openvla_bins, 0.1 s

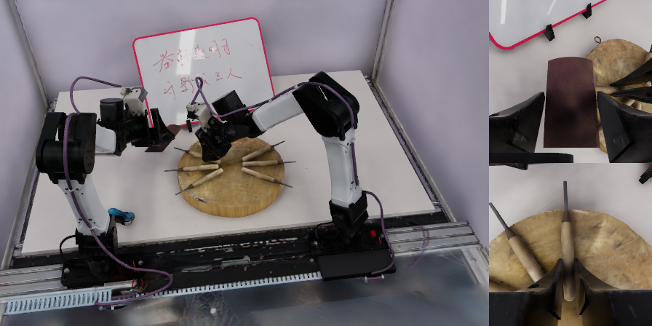R -111 -23 1439, -69 25 68, 42 -63 65, 15. L -236 -80 1418, 53 -27 81, 84 1 -55, 66. Camera 1041, 0 -72 -69

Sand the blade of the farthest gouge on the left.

128 128 128 128 128 128 0 129 131 129 127 127 129 139
